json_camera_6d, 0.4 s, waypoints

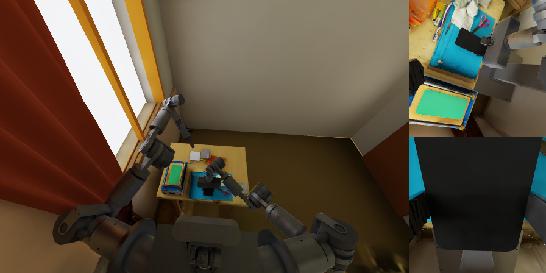R 28 406 1251, -1 65 76, 100 6 -3, 75. L -92 44 1095, 42 79 44, 30 34 -89, 96. Camera 1277, 1 -65 -76
{"right": {"position": [0.028, 0.406, 1.251], "rotation": [0.067, -0.755, 0.652, 0.998, 0.059, -0.034], "gripper": 0.075}, "left": {"position": [-0.092, 0.044, 1.095], "rotation": [0.857, -0.506, 0.094, 0.296, 0.336, -0.894], "gripper": 0.096}}

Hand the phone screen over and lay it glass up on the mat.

{"right": {"position": [0.027, 0.419, 1.269], "rotation": [0.067, -0.755, 0.653, 0.998, 0.059, -0.035], "gripper": 0.035}, "left": {"position": [-0.092, 0.044, 1.095], "rotation": [0.858, -0.505, 0.094, 0.296, 0.336, -0.894], "gripper": 0.096}}
